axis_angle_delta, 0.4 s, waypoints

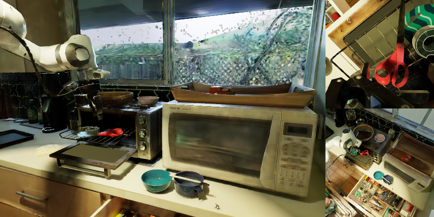R 641 66 232, 10 -9 -99, 50 87 -2, 88. Camera 25 -605 436, 86 48 -19, 48 -88 -1

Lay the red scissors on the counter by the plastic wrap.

position: -0.7 1.2 -0.4; rotation: 0.94 0.09 -0.32 1.7
